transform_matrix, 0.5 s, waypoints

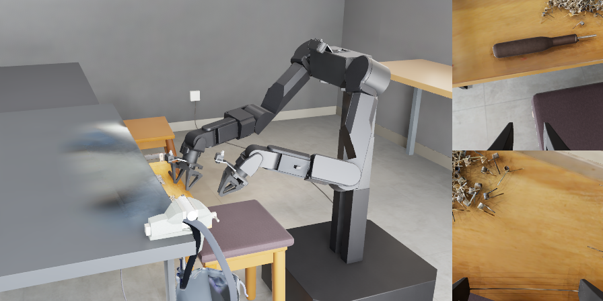R 639 8 25, 37 12 -92, 30 -95 0, 79. L 551 196 61, 66 -12 -74, -18 -98 0, 22. Camera 1087 1681 787, -33 -88 -34, -94 35 0
right matrix: 0.880 0.303 0.366 0.639 0.279 -0.953 0.119 0.008 0.385 -0.003 -0.923 0.025; gripper: 0.079
left matrix: 0.731 -0.179 0.659 0.551 -0.134 -0.984 -0.118 0.196 0.669 -0.002 -0.743 0.061; gripper: 0.022

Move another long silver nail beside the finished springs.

right matrix: 0.872 0.303 0.384 0.644 0.278 -0.953 0.122 0.013 0.403 0.001 -0.915 0.022; gripper: 0.077
left matrix: 0.731 -0.179 0.659 0.551 -0.135 -0.984 -0.118 0.197 0.669 -0.003 -0.743 0.061; gripper: 0.023
